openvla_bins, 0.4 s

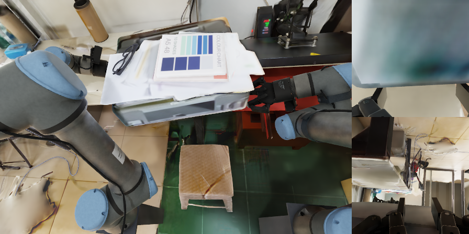R 241 -63 711, -82 18 54, -6 91 -40, 36. L -192 -199 865, 97 9 24, 4 86 -50, 86. Camera 936, -15 -47 -87

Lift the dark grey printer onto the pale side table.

117 122 137 128 131 129 103 118 119 139 129 127 131 252
